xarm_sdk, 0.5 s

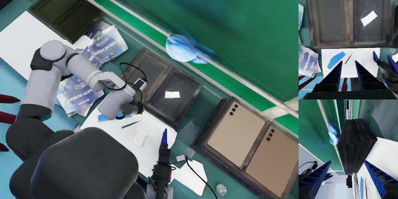R 311 -89 103, 90 43 0, 0 0 -100, 103. L 312 95 214, 27 1 -96, 3 -100 0, 44. Camera 165 -98 1068, 24 17 -96, 59 -81 0
right.set_servo_cartesian([311.1, -88.7, 102.6, -90.0, 0.2, -64.3])
right.set_gripper_position(850)
left.set_servo_cartesian([312.5, 94.7, 214.0, -179.9, -15.8, 1.6])
left.set_gripper_position(363)

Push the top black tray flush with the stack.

finish()
